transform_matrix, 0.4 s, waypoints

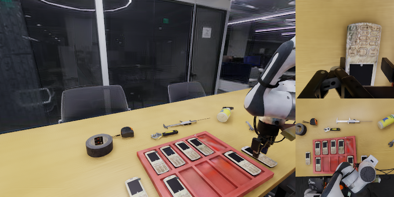R 343 -240 24, 0 1 -100, -1 100 1, 60. Camera 67 458 473, 86 -40 -31, -42 -91 0
matrix: -1.000 -0.008 -0.001 0.343 -0.008 1.000 0.008 -0.240 0.000 0.008 -1.000 0.024; gripper: 0.060

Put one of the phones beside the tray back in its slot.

matrix: -1.000 0.008 -0.003 0.346 0.008 1.000 0.007 -0.241 0.003 0.007 -1.000 0.018; gripper: 0.079
